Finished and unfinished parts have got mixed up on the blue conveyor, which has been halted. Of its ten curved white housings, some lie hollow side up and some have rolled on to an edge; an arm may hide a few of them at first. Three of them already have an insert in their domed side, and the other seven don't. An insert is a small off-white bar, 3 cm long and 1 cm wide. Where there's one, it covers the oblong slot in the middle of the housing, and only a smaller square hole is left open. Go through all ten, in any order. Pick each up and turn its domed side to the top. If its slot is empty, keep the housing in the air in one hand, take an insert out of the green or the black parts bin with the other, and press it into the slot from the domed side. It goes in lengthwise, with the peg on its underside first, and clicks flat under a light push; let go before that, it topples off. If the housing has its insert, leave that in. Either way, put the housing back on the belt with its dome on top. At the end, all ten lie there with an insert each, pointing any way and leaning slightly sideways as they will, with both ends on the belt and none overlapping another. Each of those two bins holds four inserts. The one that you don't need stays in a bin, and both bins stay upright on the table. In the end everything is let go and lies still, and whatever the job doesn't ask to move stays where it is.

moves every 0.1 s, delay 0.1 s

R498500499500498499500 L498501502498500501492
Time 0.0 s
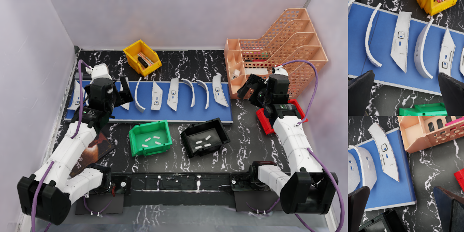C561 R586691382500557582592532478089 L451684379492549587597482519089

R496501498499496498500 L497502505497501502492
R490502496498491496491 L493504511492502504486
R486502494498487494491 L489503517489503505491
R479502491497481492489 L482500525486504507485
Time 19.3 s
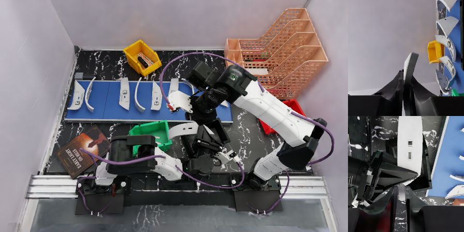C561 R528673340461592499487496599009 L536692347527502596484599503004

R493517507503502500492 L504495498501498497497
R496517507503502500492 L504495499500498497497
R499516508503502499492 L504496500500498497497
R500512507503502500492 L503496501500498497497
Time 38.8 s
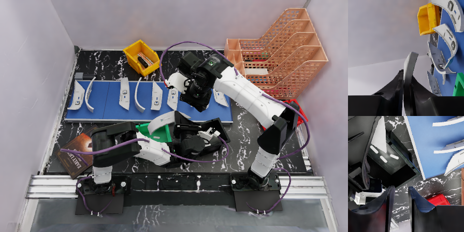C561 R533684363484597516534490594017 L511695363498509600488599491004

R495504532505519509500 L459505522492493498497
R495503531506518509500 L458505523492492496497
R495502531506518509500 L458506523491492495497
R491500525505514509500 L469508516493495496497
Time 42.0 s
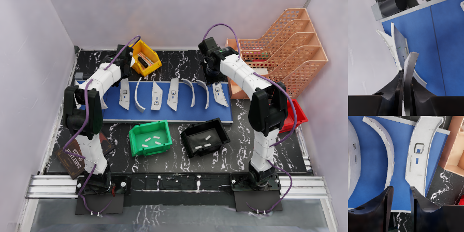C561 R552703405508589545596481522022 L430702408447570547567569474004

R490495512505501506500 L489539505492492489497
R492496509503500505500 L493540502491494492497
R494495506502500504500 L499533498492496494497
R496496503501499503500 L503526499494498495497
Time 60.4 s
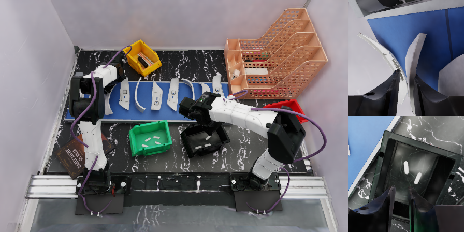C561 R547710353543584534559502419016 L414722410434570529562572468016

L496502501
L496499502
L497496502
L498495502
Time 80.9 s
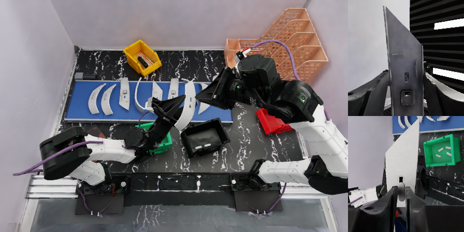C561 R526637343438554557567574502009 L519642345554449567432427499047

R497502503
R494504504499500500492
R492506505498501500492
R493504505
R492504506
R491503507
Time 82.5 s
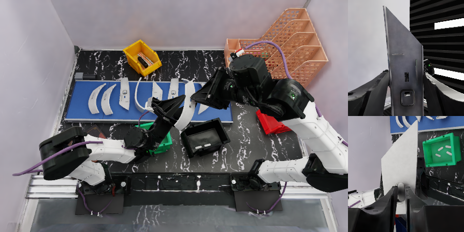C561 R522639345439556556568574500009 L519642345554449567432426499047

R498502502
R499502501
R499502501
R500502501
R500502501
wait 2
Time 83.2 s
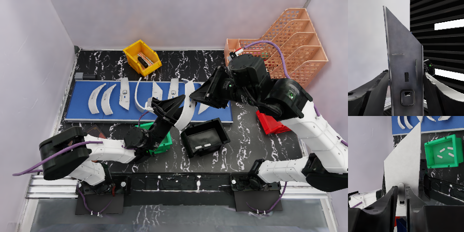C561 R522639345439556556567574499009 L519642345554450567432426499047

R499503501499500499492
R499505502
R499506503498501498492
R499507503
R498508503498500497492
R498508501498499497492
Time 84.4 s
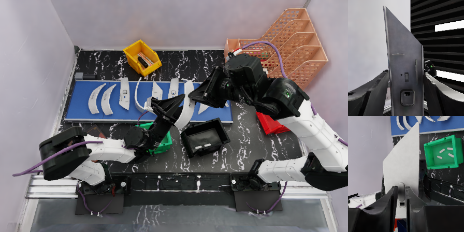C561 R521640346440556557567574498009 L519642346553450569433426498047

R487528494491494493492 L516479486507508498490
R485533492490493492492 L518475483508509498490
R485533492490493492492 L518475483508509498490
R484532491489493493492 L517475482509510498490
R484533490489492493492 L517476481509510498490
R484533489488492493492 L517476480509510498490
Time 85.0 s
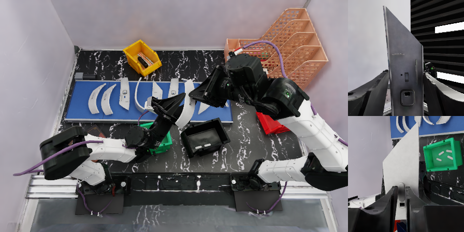C561 R521640347441556558568574497009 L519642347552451570433426498047

R483533489488491493492 L516476479509510498490
R483533488488491493492 L516476479509511498490
R490521490492493496492 L511483484507508498490
R495512490494494497492 L507488487505506499490
R496509491495495498492 L506490488504506499490
R500503491497496499492 L503494490503505499490
R503498491499496501492 L500497492502504499490
R505493491500497501492 L498500493501503499490
R505493492500497501492 L497502494
R507491493501498502492 L496504495500502499490
R508490494 L495504496
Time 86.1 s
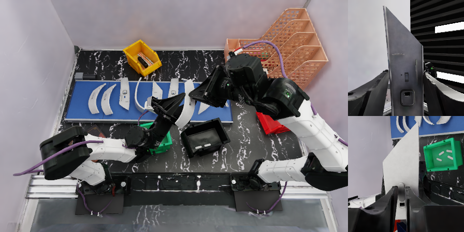C561 R521640347441556558567574498008 L519642347552451569433426498047

R508490495 L496504497
R508490495 L497504498
R507493495 L498503498
R506495496501499500492 L500501497
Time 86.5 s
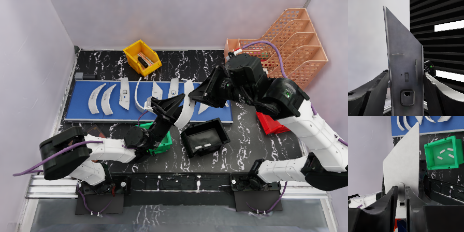C561 R521640347440556557567574498009 L519642346553450569433426498047

R504498496500499500492 L501500496500502500490
R503500496499498499492 L502498496
R503500496 L502499496
R503500496 L502499496
R503499496 L502498496
R503499496 L502499496
R503499496 L502499496
R503499496 L502498496
R503499497 L501498497
R502499498 L500498498
R501499499 L500498499
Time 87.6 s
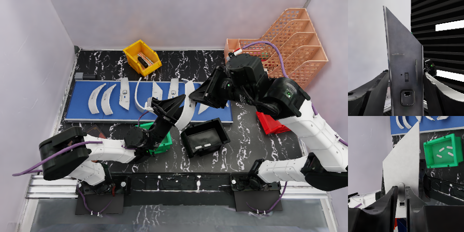C561 R521640346440557556567574498009 L519642345554450568433426499047

hold
hold
hold
hold
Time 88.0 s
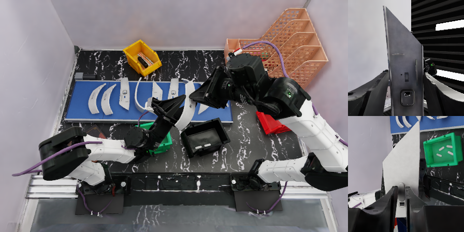C561 R521640346439557555568574498009 L519642345554451568433426499047

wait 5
R500499501501501500514
R500499500501501500508
R500499501501501500507
R499498500
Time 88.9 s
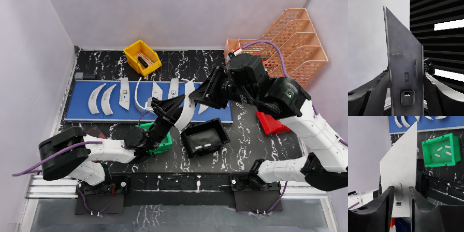C561 R522640345440558555569573499017 L519641345554450568432427500047

R499498500
R499498500
hold
R510489496502504503500 L500501500
R520479492503507504500
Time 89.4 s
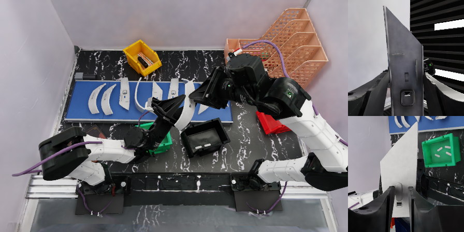C561 R522640345440558555569573499017 L519641345554450567432427500047

R521479492503507504500 L500501501
R519484492506511505500 L498503503
R514495494507515504500 L497504504499497500490
R510502492509519504500 L498504504
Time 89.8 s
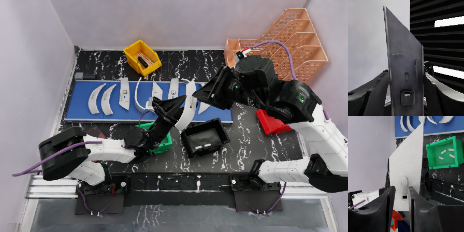C561 R524635342440552560566575500017 L520641344556449565432427500047

R508502496510524505500 L498504504
R508500501511525504500 L498504504498497500490
R510498505511525503500 L498505504
R513498511508521502540 L499505504
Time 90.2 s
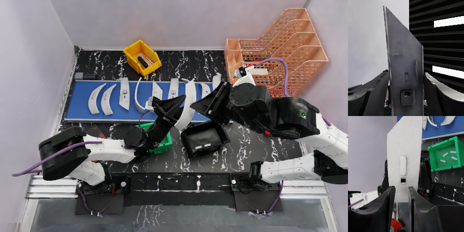C561 R523636335444545570564577501017 L519640344555448566432427499047

R514501514505517500540 L499505503
R513505515503513498540 L500505502
R512507511502509497525 L501504500
R510508508501506497521 L501504500
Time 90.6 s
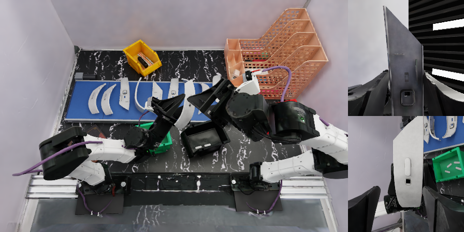C561 R523634336451539578561579498065 L519641345553449568432427499047

R509509506501505496510 L501503500
R508508504500504497500 L500503499
R507505503500503498500 L500502499
R505502502
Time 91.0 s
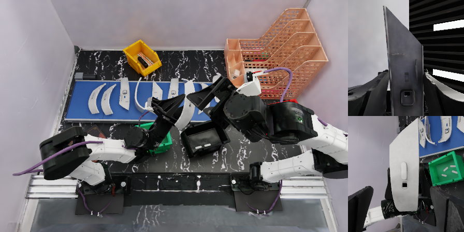C561 R525636338456540580562578496079 L519642345553450568432427499047

R503501501
hold
R494505501500499500500
R488510502500499499500
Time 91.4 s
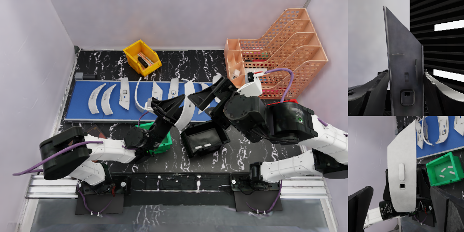C561 R526636338457540581563577496079 L519642345553450568432426499047

R483513502
R481509502
R480506502
R481504502
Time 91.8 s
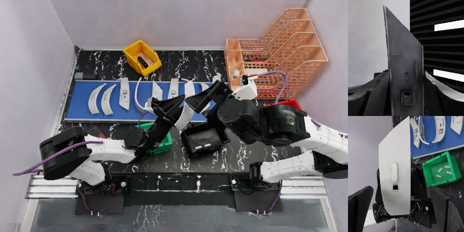C561 R524641338458542581565576495079 L519642345553450568432426499047

R483503502
R484503501
R485503501
R488499501
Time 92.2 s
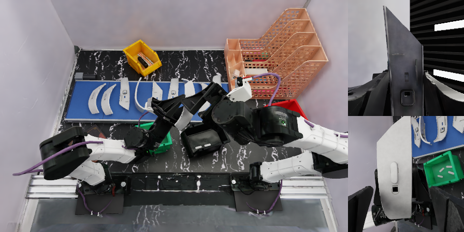C561 R521643339457541581565576495079 L519642345553450568432426499047

R490496501500499503500
R492495501
R493495500
R493496500
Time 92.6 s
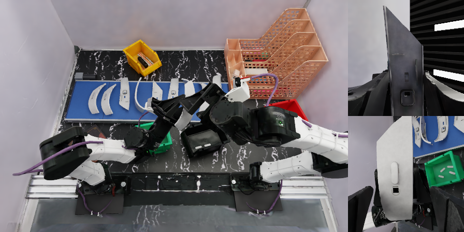C561 R520643339457541581565576495079 L519642345553450568432426499047

R493496500
R493496500
R493496500
R494497500
R495498500
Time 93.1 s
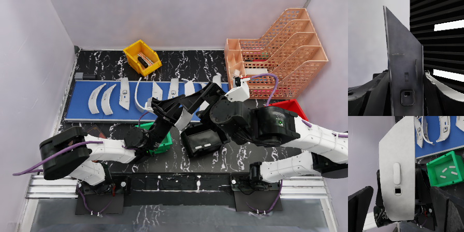C561 R520642339457540581564577495079 L519642345553450568432426499047

R496499499
R497499498
R498500498
hold
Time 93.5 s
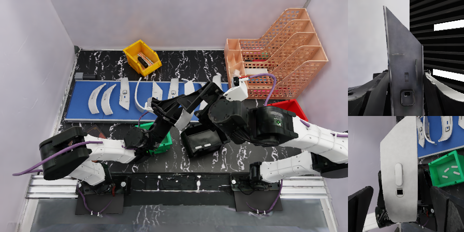C561 R518642339456540581563578495079 L519642345553450568432427499047

R501498499
R501498499
R501498500
R501498500
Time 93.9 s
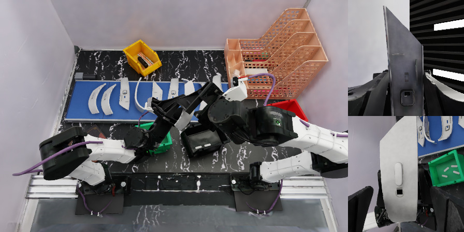C561 R518642339456540580563577496079 L519642345553450568432427499047

R501498500
R501498500
R501498500
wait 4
R501500500500500500460
R501500500500500500460
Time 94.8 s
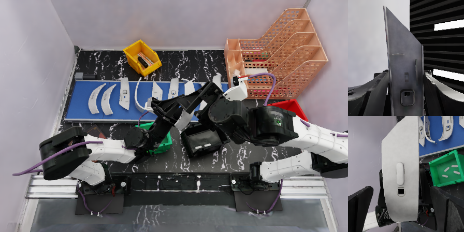C561 R518642339456540580563578496074 L519642345554450568432426499047

R501500500500500500460
R501499500500500500460
R501499500500500500460
R501499500500500500460
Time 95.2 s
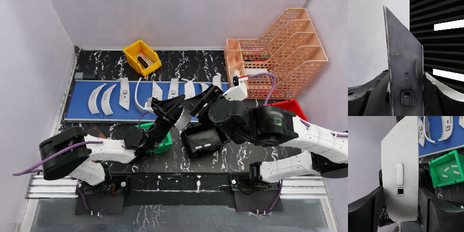C561 R518642339456540580563578496046 L519642345553450568432427499047

hold
hold
L500500500500500500520
L500500500500500500520
L500500500500500500519
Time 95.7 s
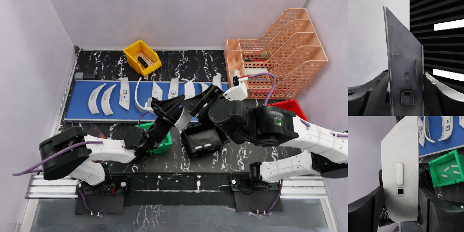C561 R518642339456540580563578496046 L519642345554450568432427499055

hold
R500502500
R500502500
hold
R502500500 L498502499501501500500
R504499499 L495504498501502500500
R508495499 L488511496500503501500
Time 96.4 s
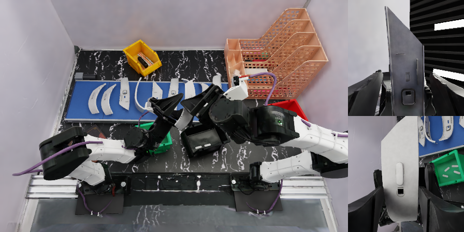C561 R518642339456540580563578496046 L519642345554450567432426499066

R512490498 L482516494500503501500
R515487498 L479520498502500505500
R516487497 L481522503504497510500
R513492498 L489522509504495515500
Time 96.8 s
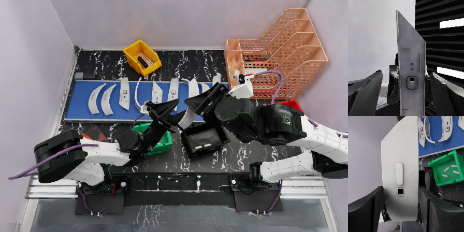C561 R522638338455540580562578496046 L515648343558452566436423501066

R510496498 L496523512505495520500
R505500499 L503526517502494523500
R502501500 L507533521500494526500
L509538523499494529500
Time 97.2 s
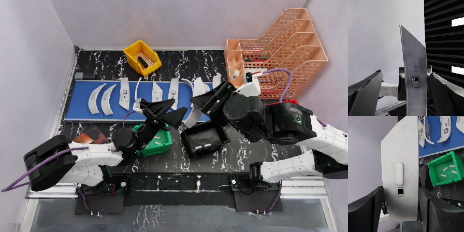C561 R525636338455540580562578496046 L512651346561458567447415495066

L509538524500494530500
L508534524501494530500
L507528523502495530500
L506524523502496529500
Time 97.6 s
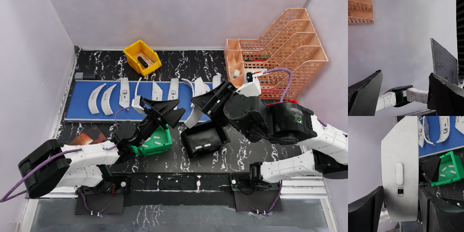C561 R525636338456540580563578496046 L513661352566474571470405494066

L504523524503496529500
L503524524502496530500
L503525524502496530500
L501524524502497530500
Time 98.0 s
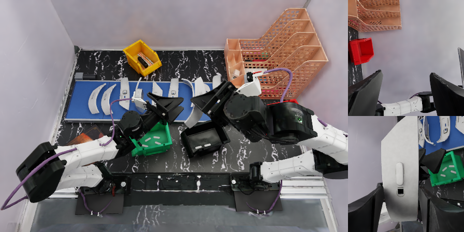C561 R525636338456540580563578496046 L514668358568494573499400492066

L500524525503497530500
L499527526502497531500
L499528526502497532500
L497527525501497531500
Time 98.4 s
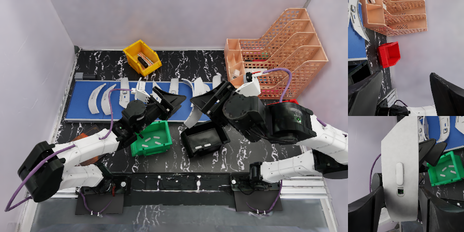C561 R525637338456540580563578496046 L515674364567510574526404490066

L495526526502497531500
L493526527502497531500
L492526528502496531500
L490525528502496531500
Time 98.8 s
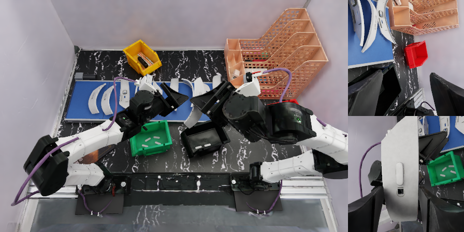C561 R525637338456540580563578496046 L515679369563526573548413490066

L488524529502496531500
L486523531502495531500
L485523532502495531500
L484523531502495532495
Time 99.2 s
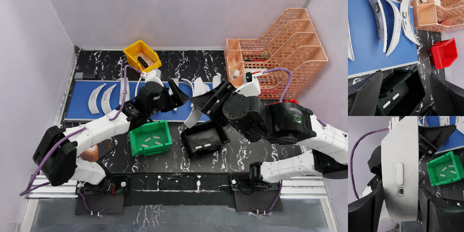C561 R525637338456540580563578496046 L515686374555542572569428488066

L483523531502495532495
L481522531502495532500
L481522532503495532500
L480521532503495532500
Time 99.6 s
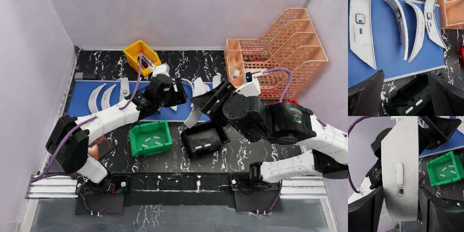C561 R525637338456540580563578496046 L514692381541556572587452488061

L480521531503495532500
L480520530502496531500
L481518528502496528500
L483515523503496523500
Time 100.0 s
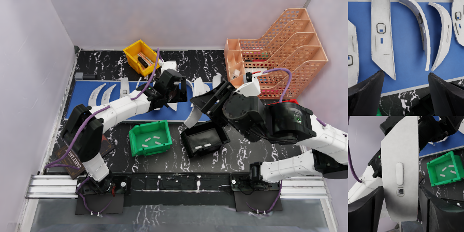C561 R525637338456540580563578496046 L512698388526565572596476487061

L483513520503496518500
L485511518503496515500
L488508518503496512500
L490507518504496510500
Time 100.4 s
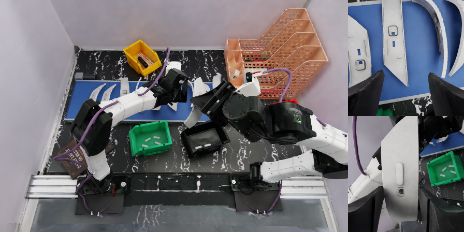C561 R525637338456540580563578496046 L510703391517568571599491486061

L490505516504495508500
L490505516504495507500
L491505517504495505500
L492505517504495505500
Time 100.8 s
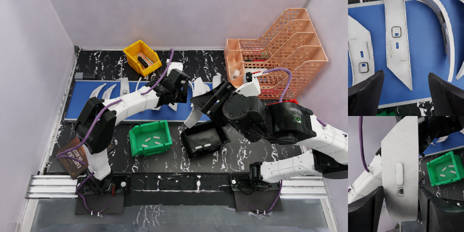C561 R525637338456540580563578496046 L510706392514569571599496485061

L492502517504495504500
L493499516505495503500
L493496516505495502500
L494495516505495502500
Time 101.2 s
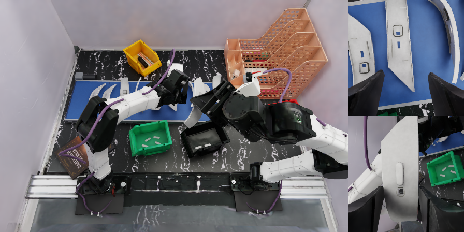C561 R525637338456540580563578496046 L509708393512570570599498485061

L493495516505495502500
L494495516505495502500
L494496514505495502500
L496498509503497501500
L498499504
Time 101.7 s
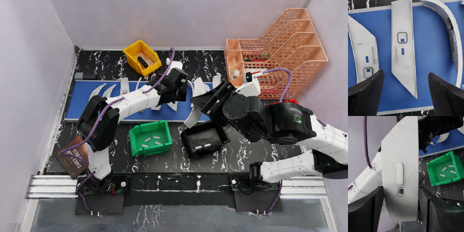C561 R525637338456540580563578496046 L508707396509568573599499488061

hold
hold
hold
hold
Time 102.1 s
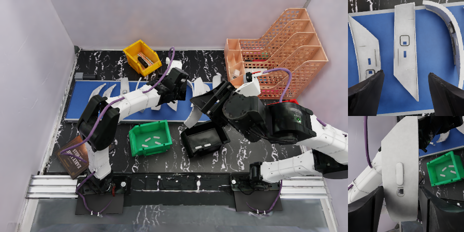C561 R525637338456540580563578496046 L507707397508567574599500489061

L501506502499501500500
L500512505499503500500
L500524511498503500507
L501532513498503500507
L503531508498503499505
L504531504498504499500
